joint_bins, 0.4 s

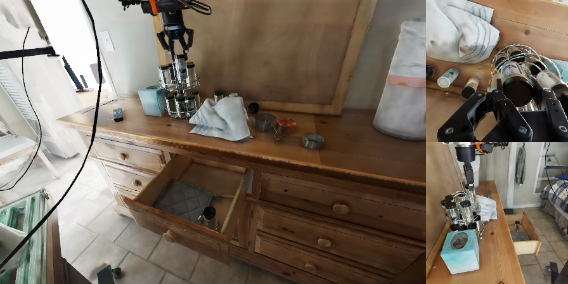R joints -1 29 21 -71 -11 99 -21, 687 167 266, 3 1 -100, -64 77 -1, 45. Camera 301 -504 342, 52 67 -53, 76 -64 -7

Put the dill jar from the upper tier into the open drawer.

126 123 128 122 129 129 127 15
